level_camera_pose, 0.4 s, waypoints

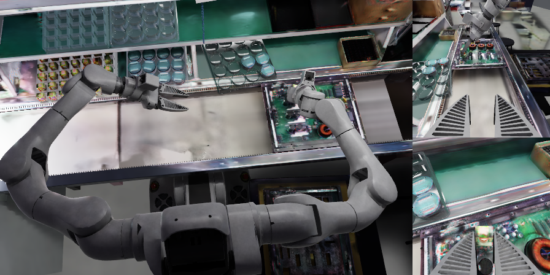R 361 1207 619, 11 82 56, 98 1 -20, 30. L -98 1057 495, 82 58 2, 3 0 -100, 44. Camera 1252, -2 95 32, 100 2 0
R590802405511582556598501480030 L475764374582558502503500400044

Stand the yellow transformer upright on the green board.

R591802405511582556598500480024 L475764374582558502503500400046
